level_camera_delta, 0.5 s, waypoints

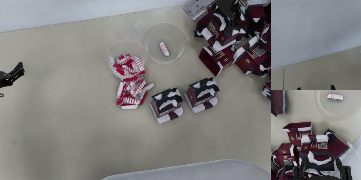R 248 697 467, 6 100 5, -50 -1 87, 70. L -339 669 300, 9 56 82, 99 1 -11, 70. Camera 855, 0 94 33, 100 0 0

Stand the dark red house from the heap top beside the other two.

R500507500499500500449
